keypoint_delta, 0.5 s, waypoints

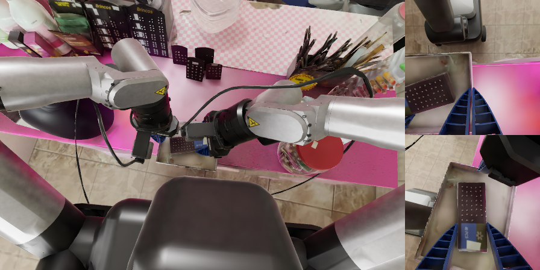R -11 638 116, -54 84 -7, -13 0 99, 47. L -128 641 125, -5 96 -29, -99 0 16, 3. Camera 718, 0 98 21, 100 0 0

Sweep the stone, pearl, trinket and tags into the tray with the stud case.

R514464511498499508500499492 L500500500505500499496500501
